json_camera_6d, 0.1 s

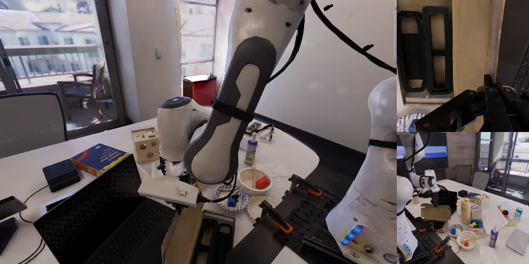R -59 234 578, -3 87 49, -97 -15 20, 3. Camera 662, 2 -88 -48
{"arm": {"position": [-0.059, 0.234, 0.578], "rotation": [-0.246, 0.468, -0.849, -0.969, -0.146, 0.200], "gripper": 0.003}}

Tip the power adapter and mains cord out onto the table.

{"arm": {"position": [-0.048, 0.240, 0.576], "rotation": [-0.242, 0.470, -0.849, -0.970, -0.130, 0.204], "gripper": 0.000}}
